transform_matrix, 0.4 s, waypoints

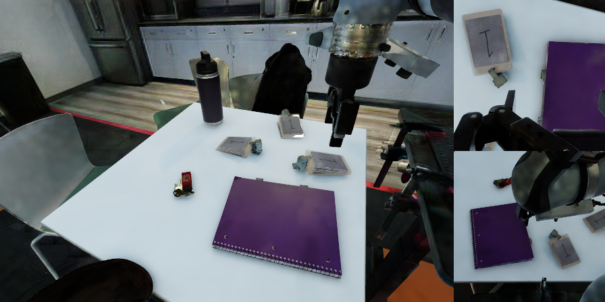R 381 89 186, 0 0 -100, -18 98 0, 87. Camera 403 541 467, 37 -70 -61, -91 -42 -7
matrix: -0.983 -0.182 0.001 0.381 -0.182 0.983 0.002 0.089 -0.002 0.001 -1.000 0.186; gripper: 0.087

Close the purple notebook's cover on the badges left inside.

done
